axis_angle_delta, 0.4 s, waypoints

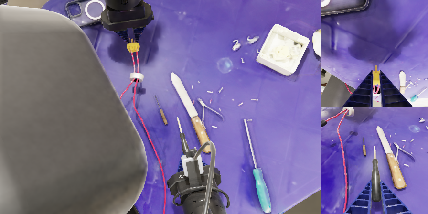R 229 -86 49, 19 73 -66, 97 -26 0, 18. L 244 236 65, -10 -29 -95, 95 -31 0, 14. Camera 154 -84 1028, 7 14 -99, 88 -47 0

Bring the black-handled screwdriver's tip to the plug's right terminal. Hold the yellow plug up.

right position: -0.2 -0.8 -2.3; rotation: 0.67 0.07 -0.74 0.7; gripper: 0.0
left position: 0.0 0.0 0.0; gripper: 0.0
